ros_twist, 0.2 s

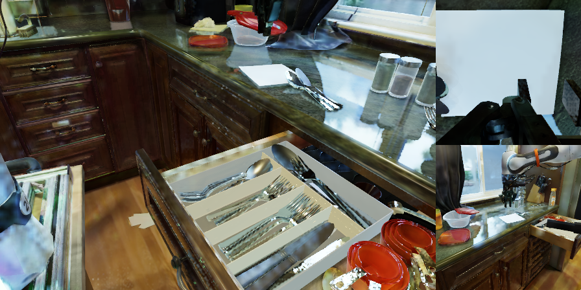R 645 339 115, 0 0 -100, 10 99 0, 35. Camera 211 -394 278, 31 78 -55, 93 -37 0

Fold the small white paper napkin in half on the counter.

twist: {linear: {x: 0.013, y: 0.024, z: -0.039}, angular: {x: 0.00, y: 0.00, z: 0.00}}
gripper: {position: 0.034}
